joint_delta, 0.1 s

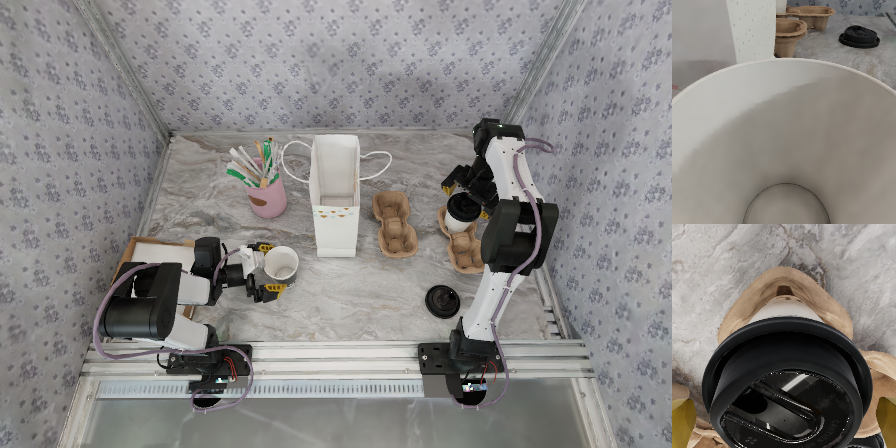R joints -7 113 103 -80 0 36, 369 -350 131, -1 0 -100, -68 -73 1, 92. L joints -3 85 9 33 69 39, 210 142 65, 23 -94 -25, -97 -24 2, 88. Camera -166 -11 952, 50 1 -87, 0 -100 -1

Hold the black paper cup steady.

R500498506491500505501 L500500500500500500494
